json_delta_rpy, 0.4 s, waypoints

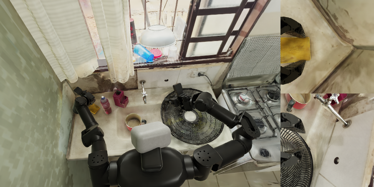R 519 -195 192, 64 28 -71, 41 -91 0, 41. L 606 457 19, 27 26 -93, 77 -63 5, 63. Camera -116 37 1213, 56 -2 -83, -7 -100 -2

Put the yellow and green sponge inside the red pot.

{"right": {"position": {"x": 0.3, "y": -0.5, "z": 0.1}, "rotation": {"roll": -0.1, "pitch": 0.0, "yaw": -0.1}}, "left": {"position": {"x": 1.3, "y": 1.5, "z": 9.4}, "rotation": {"roll": 0.2, "pitch": 0.3, "yaw": 0.1}, "grip": 0.63}}
